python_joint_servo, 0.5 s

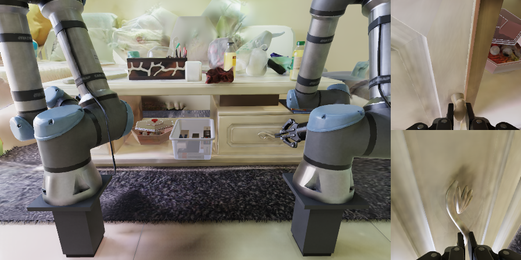R joints -100 -116 -132 -146 227 -97, 441 -376 110, 71 57 -41, -50 0 -87, 9. L joints -33 -113 -158 23 44 60, 451 442 150, 75 -17 -64, -22 -97 0, 17. Camera -570 -3 493, 94 1 -33, 0 -100 -1
right.servo_j([-1.740, -2.019, -2.303, -2.557, 3.960, -1.693])
right.gripper.move(0.009)
left.servo_j([-0.576, -1.968, -2.757, 0.407, 0.768, 1.041])
left.gripper.move(0.017)

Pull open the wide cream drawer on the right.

right.servo_j([-1.750, -2.004, -2.340, -2.541, 3.951, -1.701])
right.gripper.move(0.000)
left.servo_j([-0.391, -1.723, -2.767, -0.216, 0.696, 1.557])
left.gripper.move(0.000)
